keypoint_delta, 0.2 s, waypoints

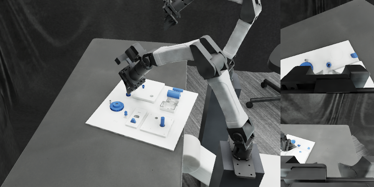R 130 600 1353, -74 67 5, 10 4 99, 74. L -40 782 1048, -48 78 40, 63 0 77, 33. Camera 829, 0 61 80, 100 0 0

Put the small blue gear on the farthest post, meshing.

R500500500 L498499507501497506494497500
